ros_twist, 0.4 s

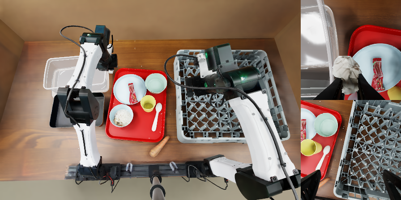R 305 -183 295, 41 7 -91, 18 -98 0, 95. L 483 201 137, 13 -1 -99, 4 -100 2, 17. Camera 34 8 862, 35 -1 -94, -3 -100 0

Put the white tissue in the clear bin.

right_twist: {linear: {x: 0.000, y: 0.000, z: 0.000}, angular: {x: 0.00, y: 0.00, z: 0.00}}
right_gripper: {position: 0.095}
left_twist: {linear: {x: 0.006, y: 0.214, z: 0.018}, angular: {x: 0.09, y: -0.16, z: 0.02}}
left_gripper: {position: 0.012}
